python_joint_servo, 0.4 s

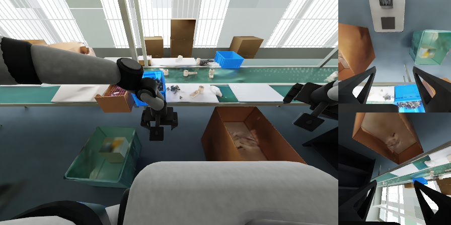R joints 59 76 113 -127 2 -47 -99, 337 -429 298, 42 -41 -81, 70 71 0, 89. L joints -93 62 -92 -125 -21 -33 -63, 319 96 197, 0 0 -100, 1 100 0, 89. Torso joints 608. Base. Camera 64 61 553, 69 0 -72, 0 -100 0
right.servo_j([1.034, 1.332, 1.973, -2.214, 0.033, -0.827, -1.736])
right.gripper.move(0.089)
left.servo_j([-1.615, 1.075, -1.597, -2.182, -0.372, -0.578, -1.104])
left.gripper.move(0.089)
torso.move(0.608)
base.move(0.000, 0.000, 0.000)

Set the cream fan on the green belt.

base.move(0.021, -0.003, 0.000)
